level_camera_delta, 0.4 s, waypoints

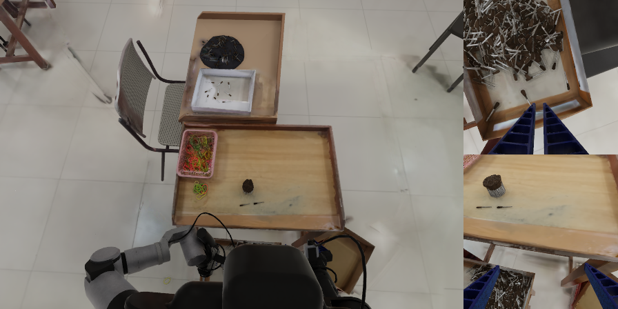R 251 1117 161, -13 58 80, 99 0 16, 103. L -65 1275 95, 29 94 -20, -33 -10 -94, 12. Camera 1221, 0 91 42, 100 0 0

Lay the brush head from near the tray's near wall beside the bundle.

L480572438497514501501
